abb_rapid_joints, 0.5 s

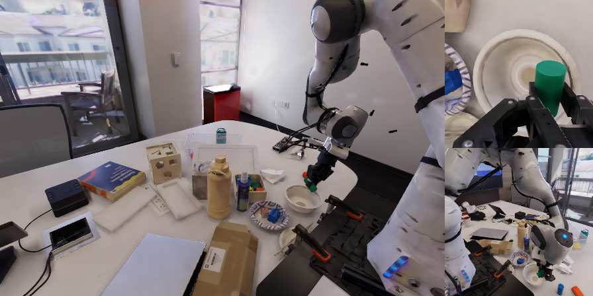R joints 1 41 -37 -136 80 136 92, 335 -242 95, 17 30 -94, -30 -89 -34, 29. Camera 50 533 655, 65 -60 -47, -67 -74 2
MoveAbsJ [0.7,40.6,-37.5,-136.2,80.0,136.2,92.2], vmax, fine, tool0;
g_MoveTo 28.8;

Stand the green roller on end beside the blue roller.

MoveAbsJ [-15.9,39.6,-37.0,-135.0,88.5,122.1,54.6], vmax, fine, tool0;
g_MoveTo 0.1;
